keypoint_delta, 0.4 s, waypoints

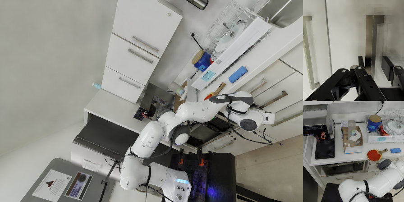R 41 816 776, 31 67 68, 29 -74 60, 34. Camera 544, -30 15 94, 45 89 0

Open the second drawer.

R506511501515473518495525476
